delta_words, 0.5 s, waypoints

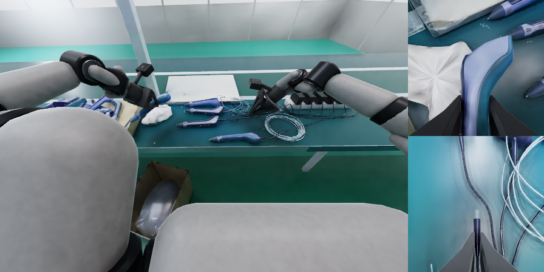R 195 357 470, -59 80 5, 9 0 100, 5. L -204 301 467, 31 76 57, 88 0 -48, 25. Base. Camera 402, -2 72 69, 100 2 0

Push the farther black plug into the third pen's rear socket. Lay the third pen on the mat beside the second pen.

R right 22 up 5 near 11 ccw 4 close 5 L right 61 down 3 near 26 cw 11 close 25 B500500500
